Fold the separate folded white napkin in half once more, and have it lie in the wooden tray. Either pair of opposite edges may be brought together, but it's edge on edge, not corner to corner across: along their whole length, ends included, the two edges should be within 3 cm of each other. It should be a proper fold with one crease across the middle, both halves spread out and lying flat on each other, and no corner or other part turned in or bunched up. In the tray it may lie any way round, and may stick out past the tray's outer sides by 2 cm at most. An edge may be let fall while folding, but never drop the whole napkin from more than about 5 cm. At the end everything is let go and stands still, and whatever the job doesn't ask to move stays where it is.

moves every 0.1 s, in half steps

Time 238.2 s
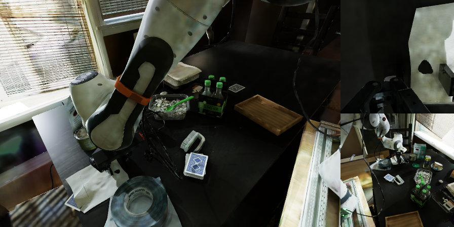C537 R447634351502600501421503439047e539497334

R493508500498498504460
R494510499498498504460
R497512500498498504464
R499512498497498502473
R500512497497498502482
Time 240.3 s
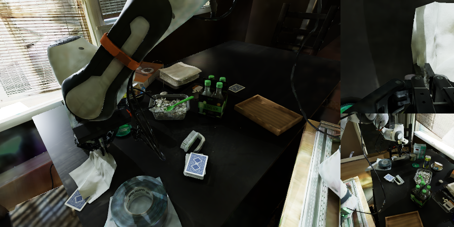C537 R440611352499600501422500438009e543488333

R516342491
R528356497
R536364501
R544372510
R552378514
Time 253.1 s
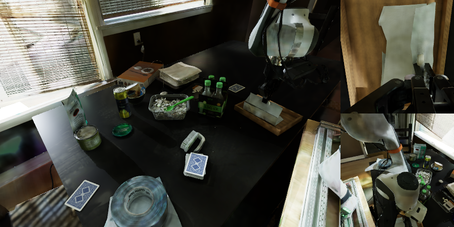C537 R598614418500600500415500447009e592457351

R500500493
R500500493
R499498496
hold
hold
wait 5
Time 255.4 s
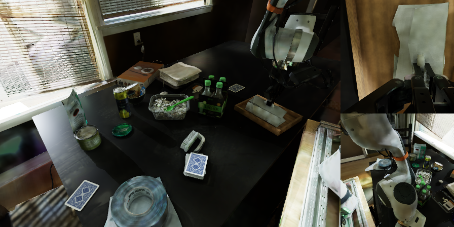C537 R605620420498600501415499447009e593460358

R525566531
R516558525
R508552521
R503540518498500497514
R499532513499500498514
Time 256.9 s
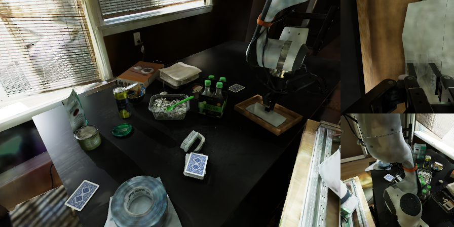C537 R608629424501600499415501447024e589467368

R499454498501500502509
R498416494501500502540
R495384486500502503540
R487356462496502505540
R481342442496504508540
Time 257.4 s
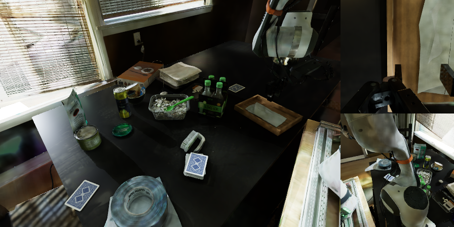C537 R612615429507600502417507445056e593461358

R477340420495504514536
R470386418495506516528e705432347
R473386408493506517519e736458331
R475418422495506516510
R477444440496506515500
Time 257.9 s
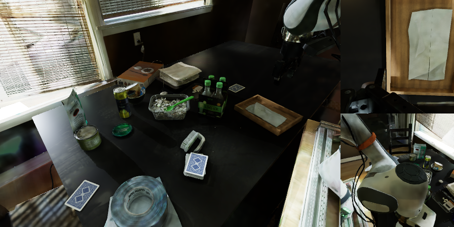C537 R612594422504600501416505446089e618450337

R480472455497504512500
R487492462495502506500
R491502467494502502500
R495506469494502499500
R495504476
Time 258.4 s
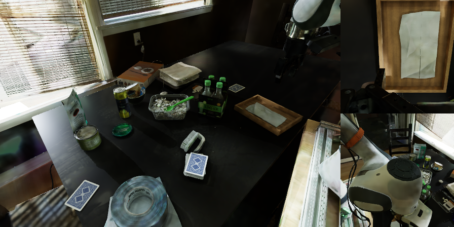C537 R610592418501600501416502447089e626450331

R494500485
R494496492
R496496498
hold
hold
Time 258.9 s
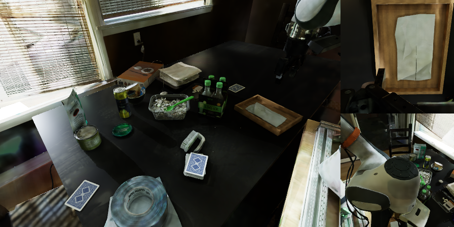C537 R609592417500600500415500447089e628450329

hold
hold
hold
hold
hold
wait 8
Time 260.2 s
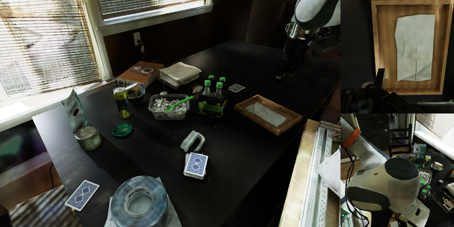C537 R609592417500600500415500447089e628450330

done
